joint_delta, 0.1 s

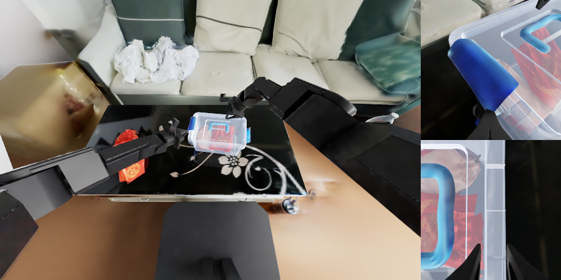R joints -58 4 53 -19 -1 62 9, 681 -60 153, 9 50 -86, 99 -13 3, 24. L joints 32 -38 -71 72 47 -6 5, 586 150 141, 64 -62 -45, -70 -71 -2, 0. Torso joints 140. Base. Camera 217 27 696, 50 1 -86, 0 -100 -1

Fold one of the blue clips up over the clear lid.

R499497501508499503505476 L501499502516503502504500 B500500500
